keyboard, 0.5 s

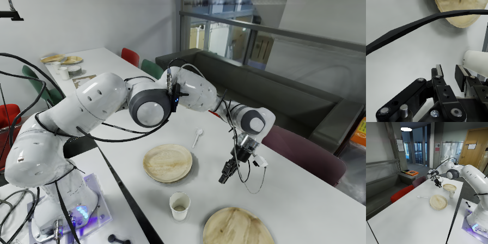R 186 666 444, -50 73 -46, -53 -68 -51, 24. Camera 747, 1 62 78, 100 -2 0

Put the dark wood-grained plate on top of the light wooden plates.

> d46 f15 s42 k1 q23
